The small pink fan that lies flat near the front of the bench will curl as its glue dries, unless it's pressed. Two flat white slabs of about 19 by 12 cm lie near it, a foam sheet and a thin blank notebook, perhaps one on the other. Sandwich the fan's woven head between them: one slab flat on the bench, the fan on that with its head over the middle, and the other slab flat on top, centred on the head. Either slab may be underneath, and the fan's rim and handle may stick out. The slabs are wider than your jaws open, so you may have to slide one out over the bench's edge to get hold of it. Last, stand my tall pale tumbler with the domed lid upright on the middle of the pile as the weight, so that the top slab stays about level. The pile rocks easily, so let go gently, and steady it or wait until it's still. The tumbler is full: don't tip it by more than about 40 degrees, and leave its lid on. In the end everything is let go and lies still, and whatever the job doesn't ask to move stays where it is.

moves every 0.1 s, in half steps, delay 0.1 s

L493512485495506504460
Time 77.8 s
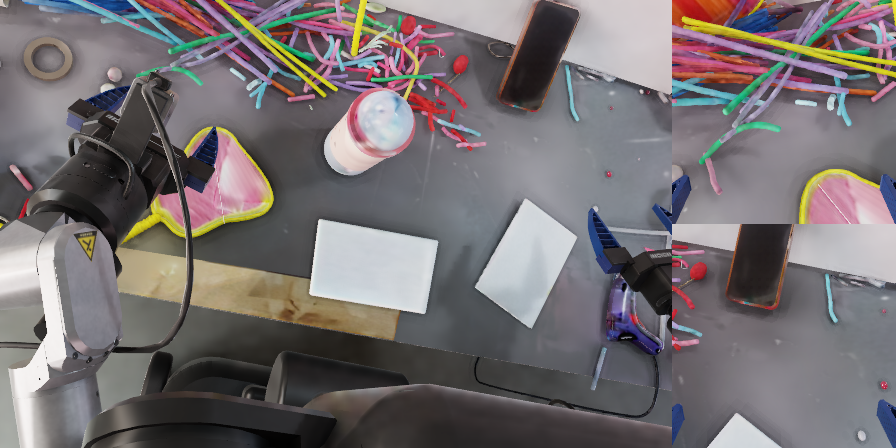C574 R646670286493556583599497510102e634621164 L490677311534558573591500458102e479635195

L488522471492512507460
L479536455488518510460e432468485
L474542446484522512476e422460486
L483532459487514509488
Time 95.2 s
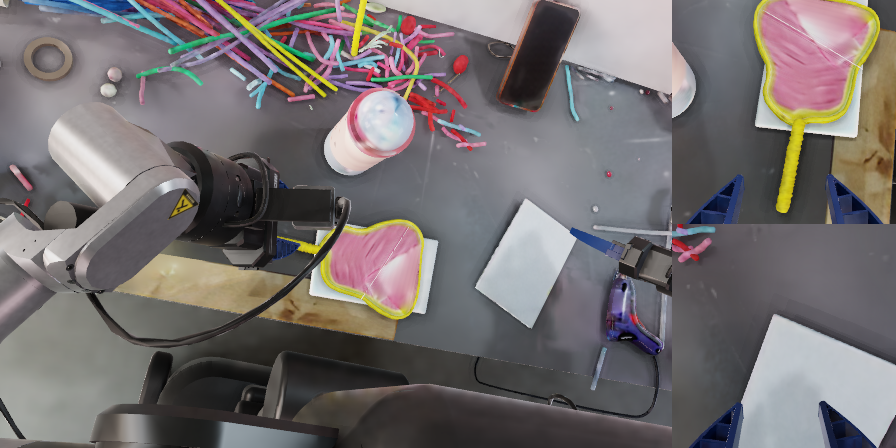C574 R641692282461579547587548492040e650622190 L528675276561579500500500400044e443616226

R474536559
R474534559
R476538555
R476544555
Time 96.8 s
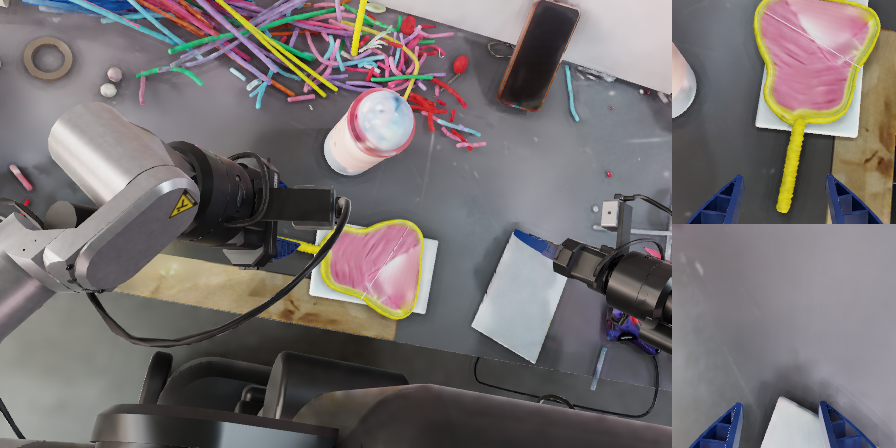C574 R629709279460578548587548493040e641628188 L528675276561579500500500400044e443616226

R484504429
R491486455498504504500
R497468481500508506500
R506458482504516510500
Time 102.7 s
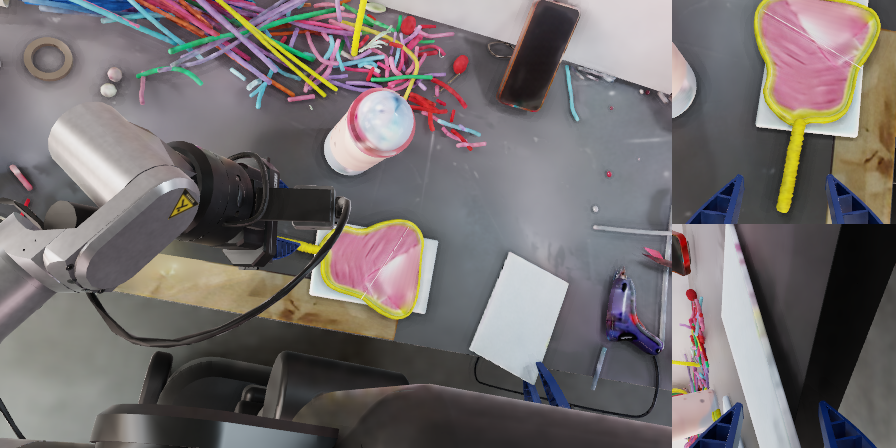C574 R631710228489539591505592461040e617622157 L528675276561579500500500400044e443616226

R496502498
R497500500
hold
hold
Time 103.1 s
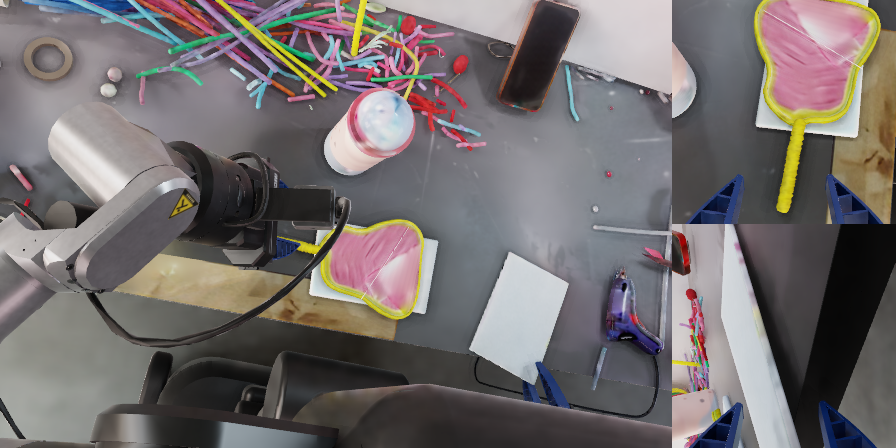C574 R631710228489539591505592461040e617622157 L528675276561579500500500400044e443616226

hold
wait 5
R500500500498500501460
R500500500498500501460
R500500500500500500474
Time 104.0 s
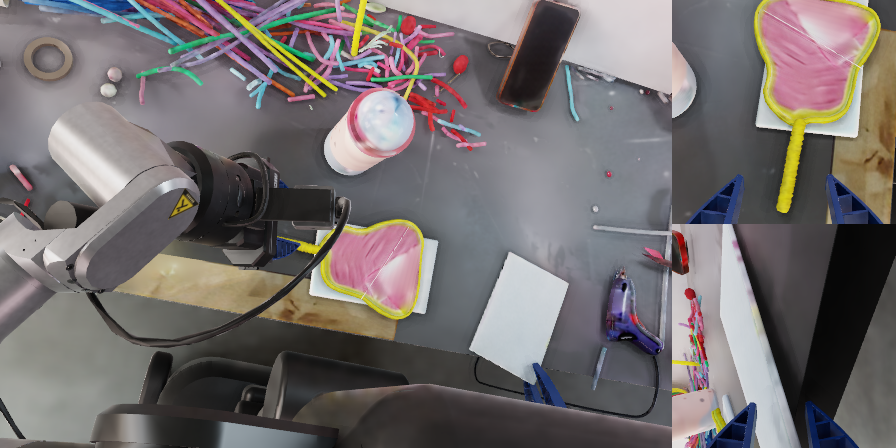C574 R631710228489539591505592461018e617622157 L528675276561579500500500400044e443616226

R500502500500500500489
R500502500500500500491
R500502500500500500491
R500502500500500500491
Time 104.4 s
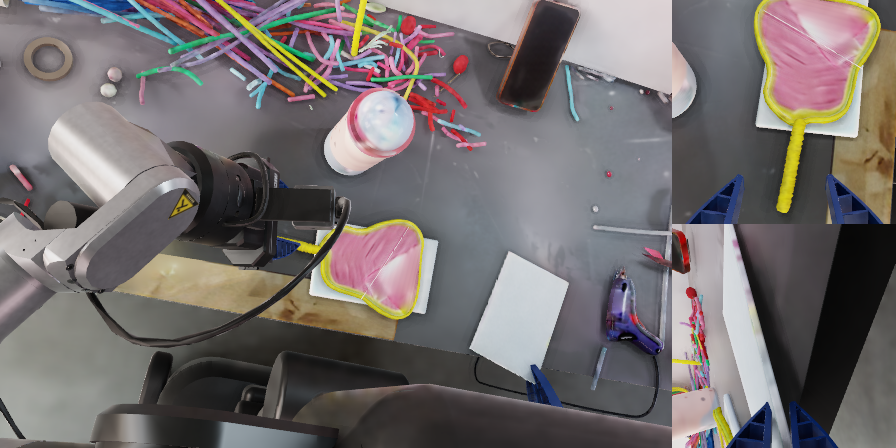C574 R630710228488539591505592461009e617621157 L528675276561579500500500400044e443616226

R500474500508498501491
R500444500515494503491
R491420505522484504492
R481410509525478505495
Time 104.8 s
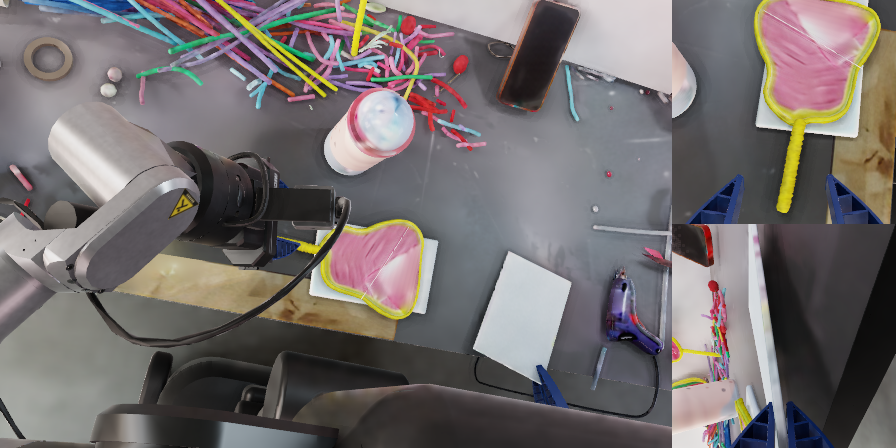C574 R630703229484532594504595469005e618621156 L528675276561579500500500400044e443616226

R461436523520474504500
R444466533511472504500
R451480532507476502500
R452488533504476502498
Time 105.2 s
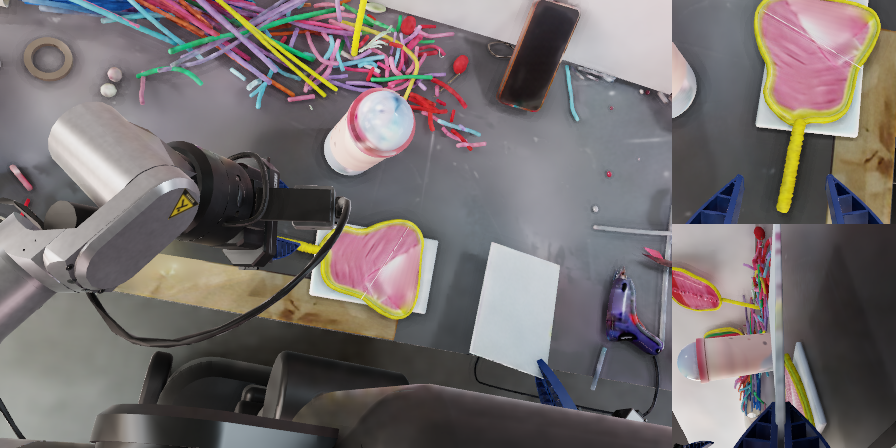C574 R621692234466521592507598480003e622619156 L528675276561579500500500400044e443616226

R442494537504472502498
R446492539504476502498
R446494539504476502498
R439496539504472502498
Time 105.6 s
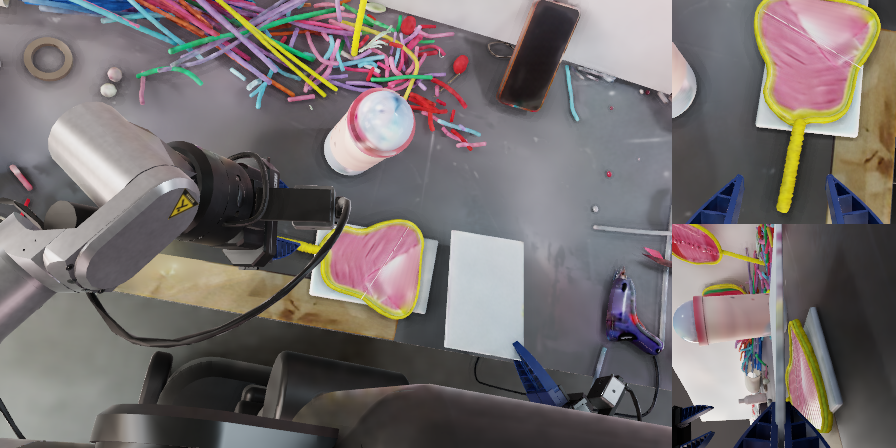C574 R610693240450520584509598482003e626621159 L528675276561579500500500400044e443616226

R445494537504474502498
R445492537504474502498
R440494538504472502498
R445492537504476502498
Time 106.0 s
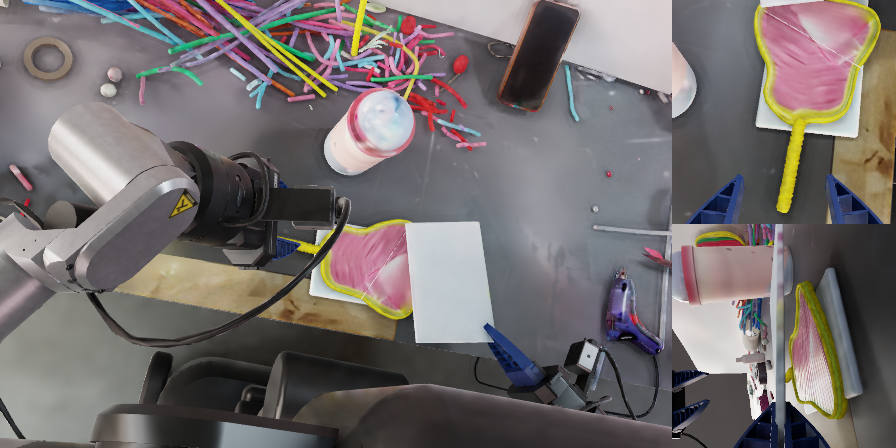C574 R600693246437519575511598485003e629623164 L528675276561579500500500400044e443616226

R445494537504476502498
R444496536503474503498
R449494536503476503498e522516550
R470496520503486500498
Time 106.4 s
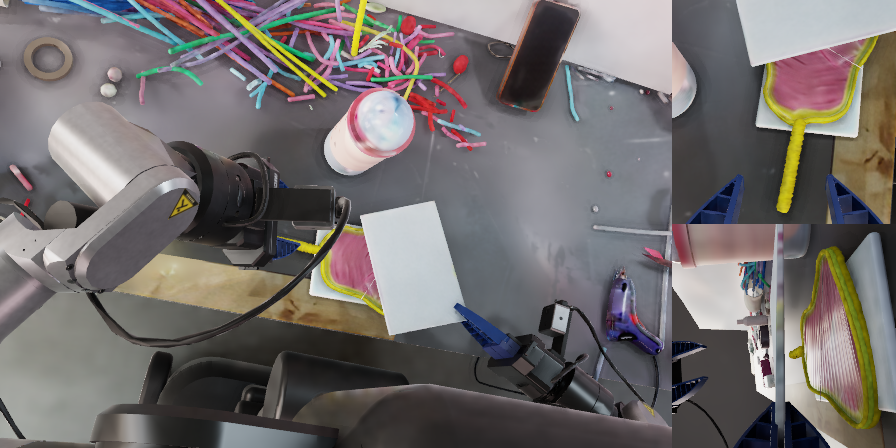C574 R587693253423517562513598488003e633627173 L528675276561579500500500400044e443616226

R482510510503490500498
R487522506501492502498
R486520512501494502498
R487516509
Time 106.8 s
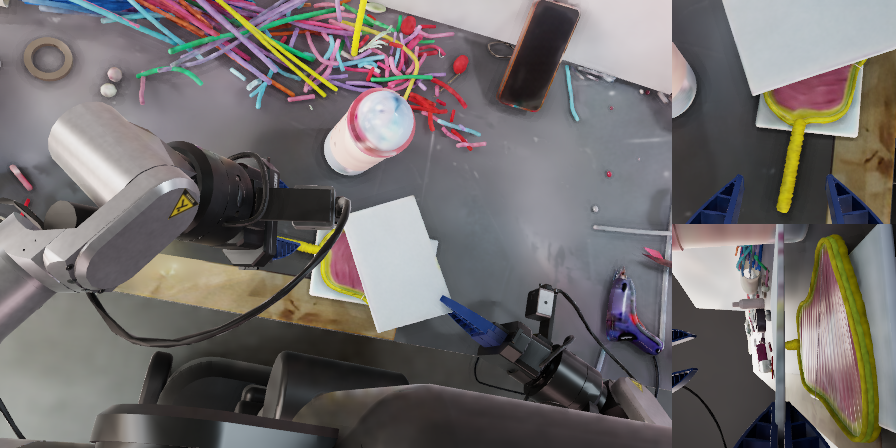C574 R585696255421517558514598490003e634629179 L528675276561579500500500400044e443616226

R490512506501496502498
R491508505
R492506507
R490506504501496502498
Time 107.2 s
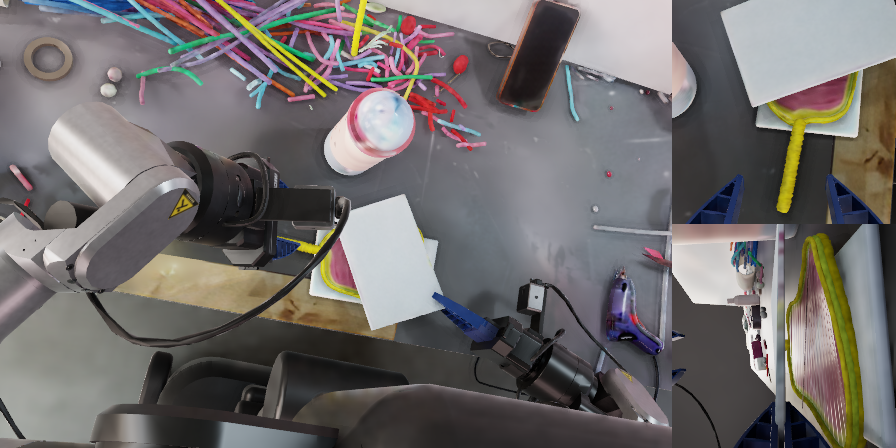C574 R584699256420517557514598490003e633631184 L528675276561579500500500400044e443616226

R490506504
R492506507
R493502504
R497498503
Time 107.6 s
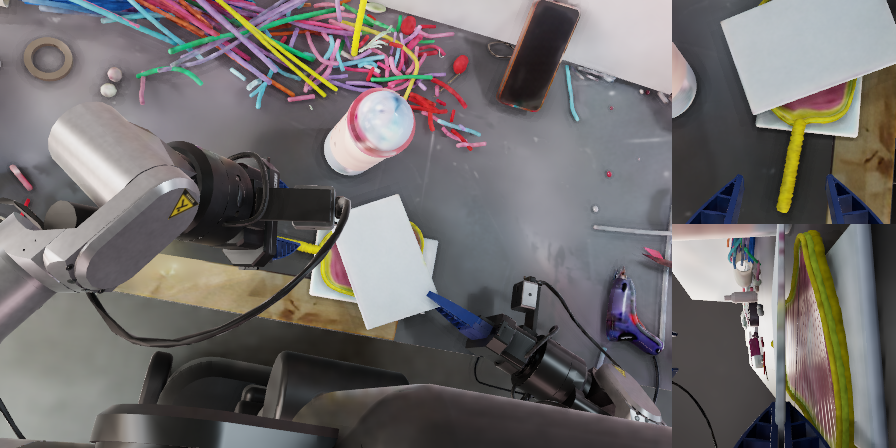C574 R583701256419517556514598490003e632632187 L528675276561579500500500400044e443616226

R497496503e507498508
R497496503
hold
hold
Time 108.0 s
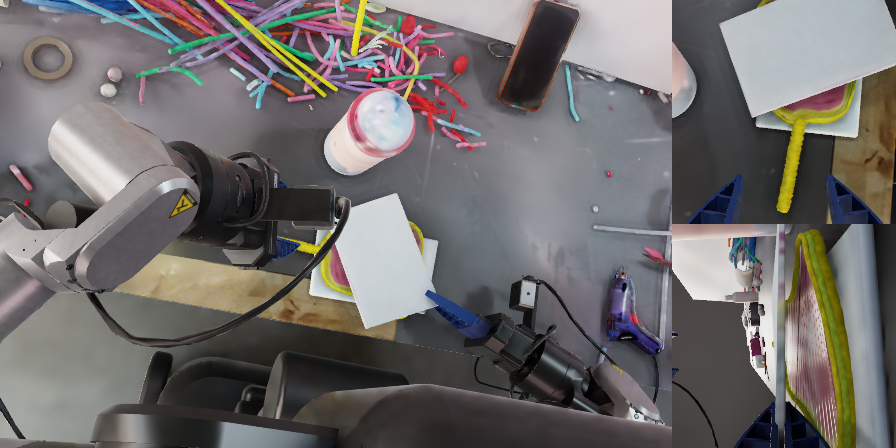C574 R582701256418517555514599490003e633632187 L528675276561579500500500400044e443616226

hold
hold
hold
hold
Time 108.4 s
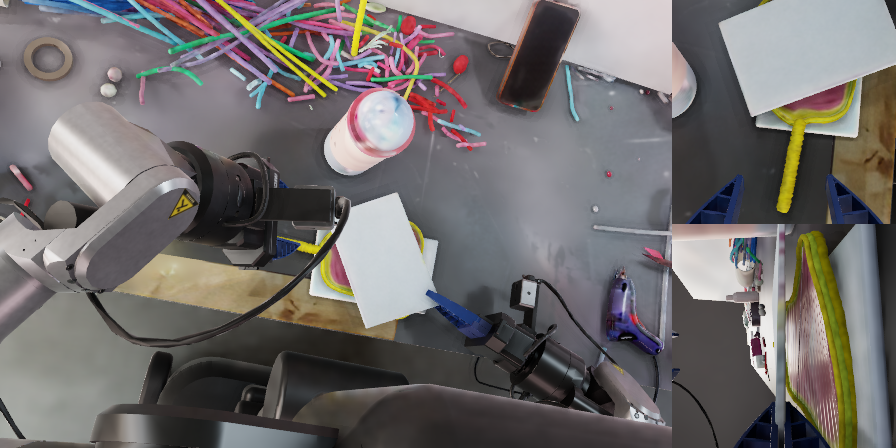C574 R582701257419516556514599491003e633632187 L528675276561579500500500400044e443616226

hold
hold
hold
R502500499500498500540 L505498512499498498540
R502500499500498500540 L510494523499496496540
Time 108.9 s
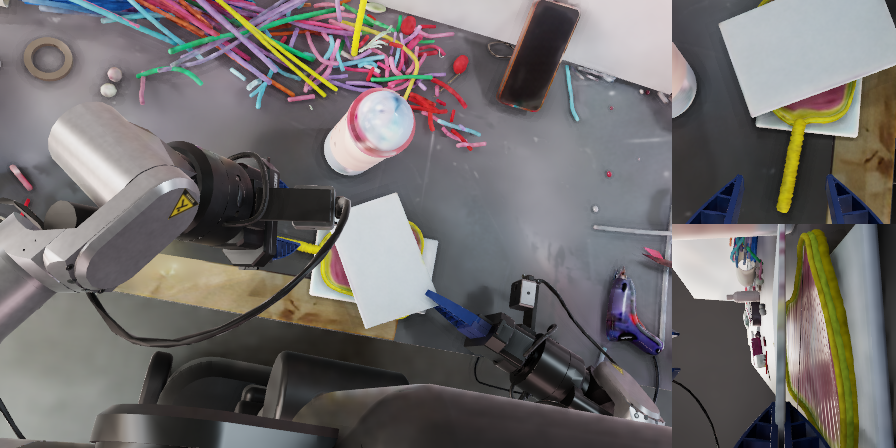C574 R582700256418516555513599491008e633632187 L528675277561579500500500400051e444617226

R500500500500500500533 L514492535500494494540
R499500498500500500513 L517492544501492492525
L519490550502490490513
L518490551502490490500
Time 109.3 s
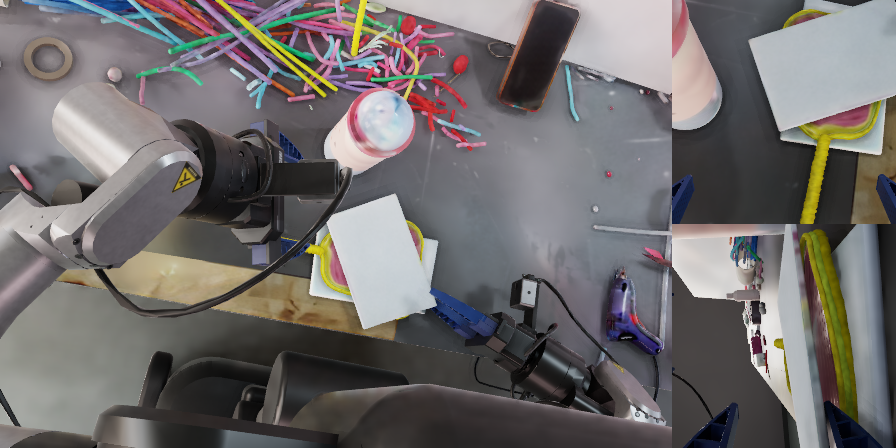C574 R582700257418516555514599491045e633632188 L531674284565576503505500400100e446619230

R514500488 L518488551502492490500
R528500481 L518488551501492492500
R550502470 L519488550501490492500
R561500463 L519490550502490490500
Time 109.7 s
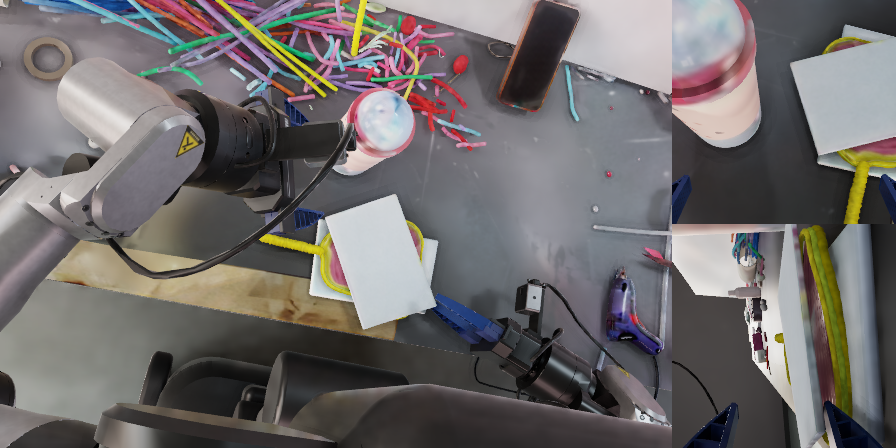C574 R587700253418516555513599491045e635631187 L534672295569572509512501401102e449622235

R543502476 L512494529500494494500
R536484480493502492500 L509494526500496494500
R540464476492500488500e555444429 L511494528500496494500
R545458466494498487500e557436432 L512494532500494494500
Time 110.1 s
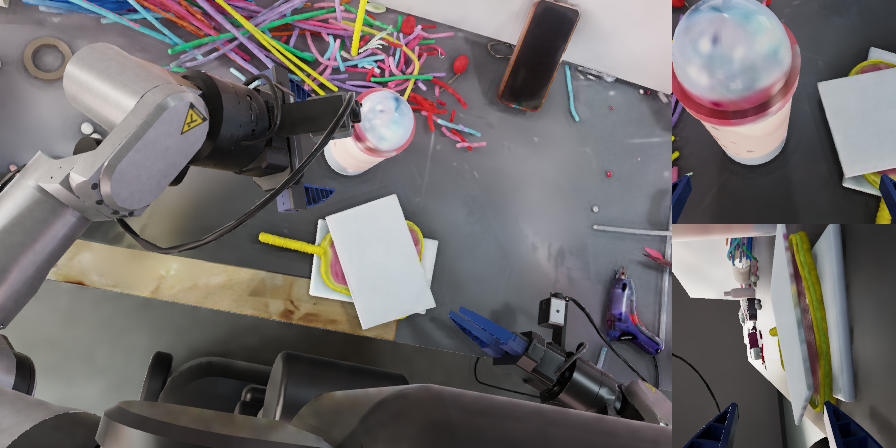C574 R596697249420521556518598488045e640627182 L537671302572569512516501401102e452623237

R521476472493498492500 L509494519
R516480481495500494500 L507496515500496497500
R521478485495500494500 L507496515499496496500
R525478486496500493500 L506496516
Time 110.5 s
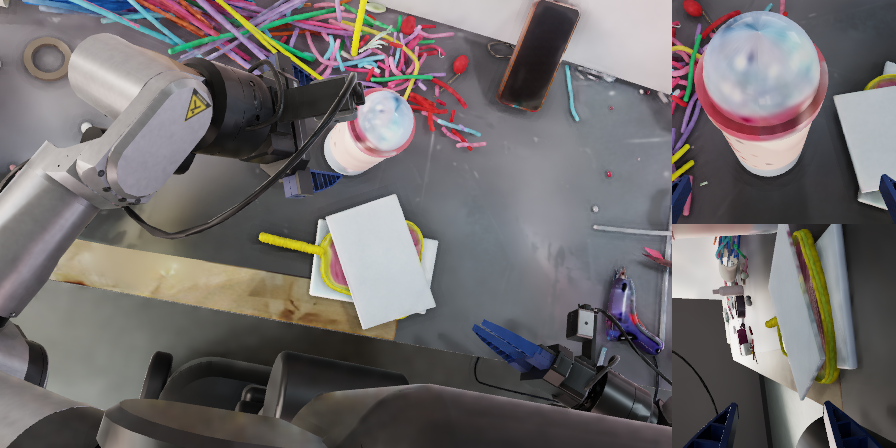C574 R601692244420528554523596484045e647618173 L538670305573567514519500402102e454624239

R519482489498500494500 L505496515500498497500
R513484491497500497500 L504496510
R512488492497500497500 L504498507
R512490495 L504498507500498497500
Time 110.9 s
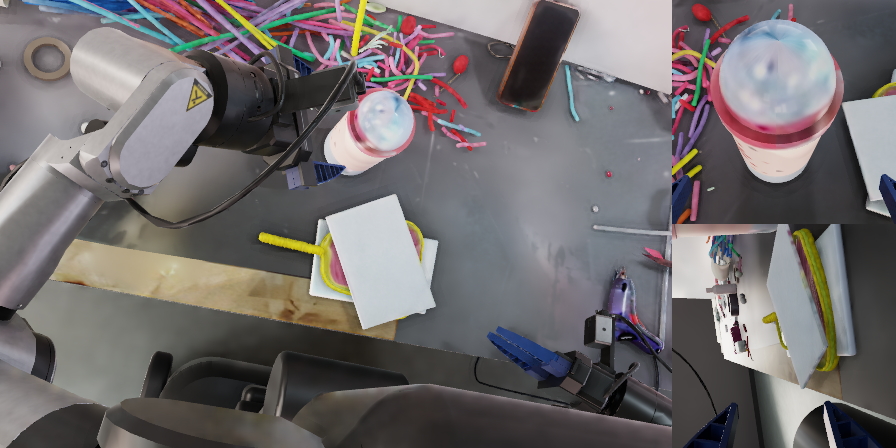C574 R603689242421531553525595482045e649613170 L539670308574566515520500402102e455625240

R510492496499500496500 L504498505
R509492498 L502498506
R507492496 L502498506
R509494495497500497500 L504498505
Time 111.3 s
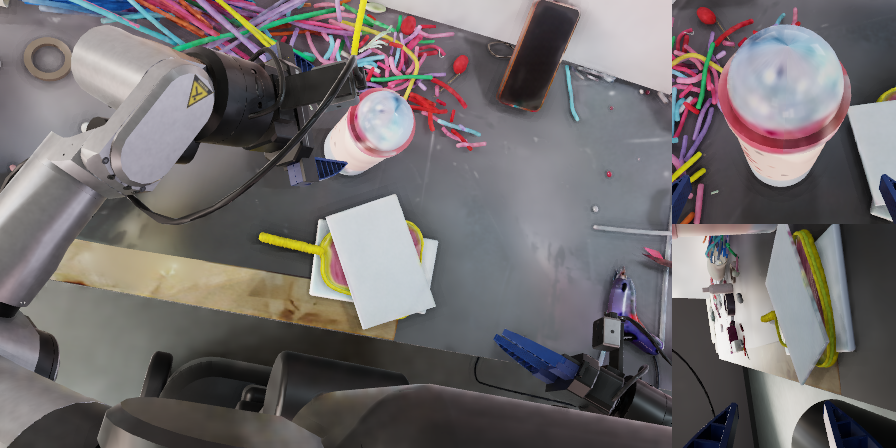C574 R605687241421533553527594482045e651611168 L539669309574565516521500402102e455625241

R507494496
R504496499
hold
hold
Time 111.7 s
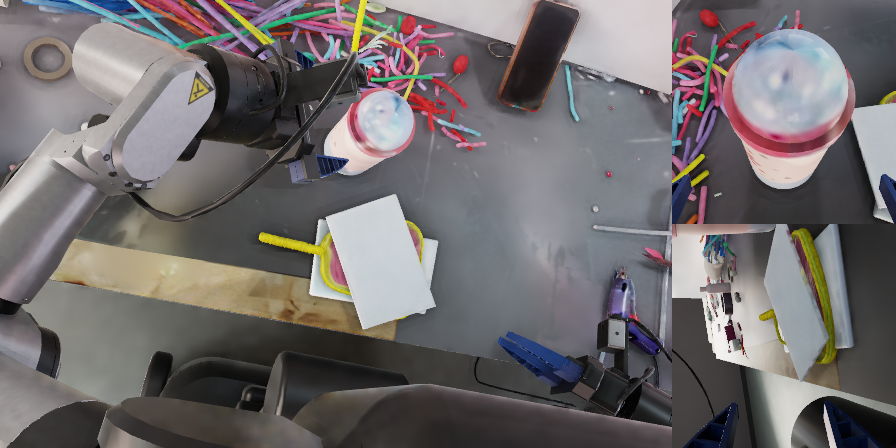C574 R605686241422534552528594481045e651610168 L539669309574565516521500402102e456625242

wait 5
L517514504
L533530508
L548540509
L549540511
L545534509
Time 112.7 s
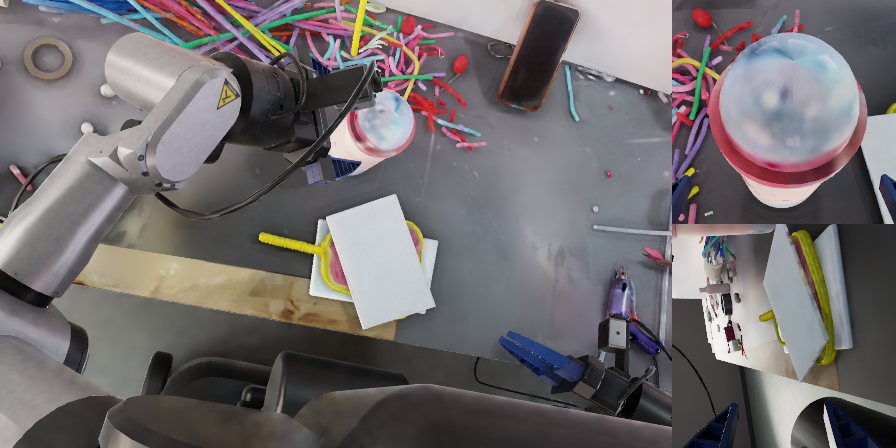C574 R606686241422534552528594481045e652609168 L546676310574565515521499402102e461628243

L524518506
L518516506
L519518507
L522518504
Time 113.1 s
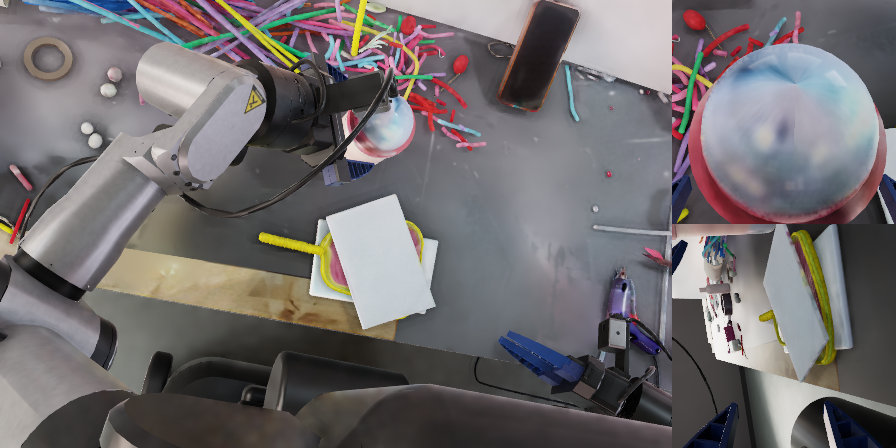C574 R606686241422534552528594481045e652609168 L553681311574565515521499402102e466630245

L518514506
L514512507
L510508505
L508506503
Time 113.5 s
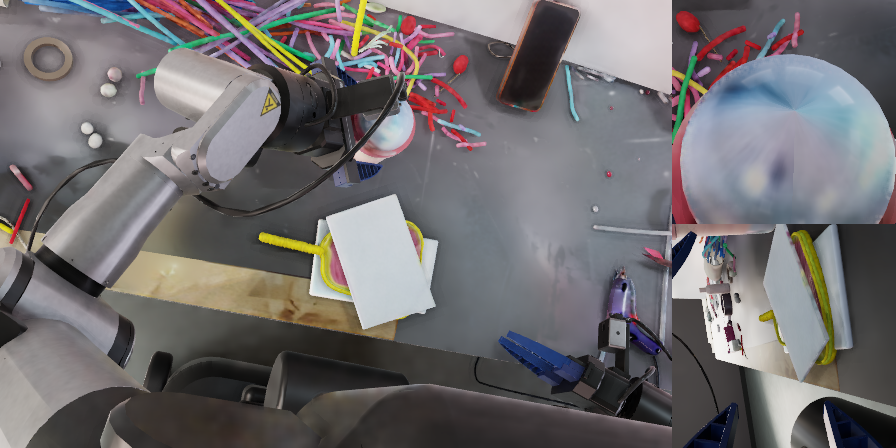C574 R606686241422534552528594481045e652609168 L556683312574565515521499402102e469632246

L508506503
L508506503
L507506505
L507506505
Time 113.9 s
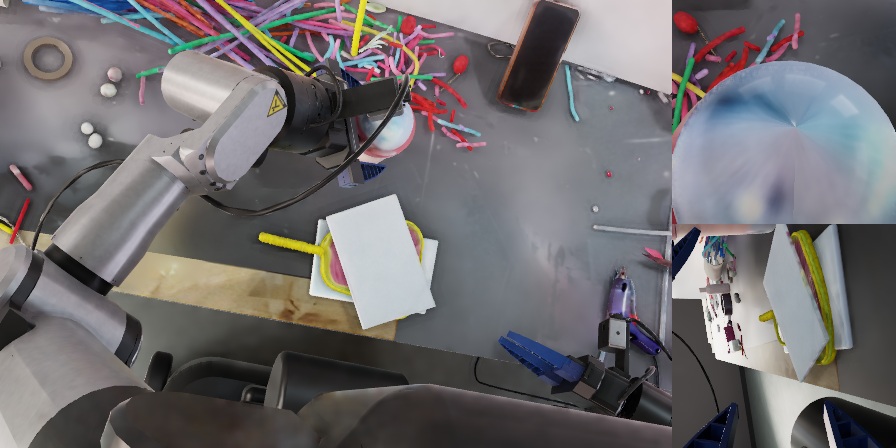C574 R606686241422534552528594481045e652609168 L557685312574565515521499402102e470632247

L503504503
hold
hold
hold
L500500503502498499460
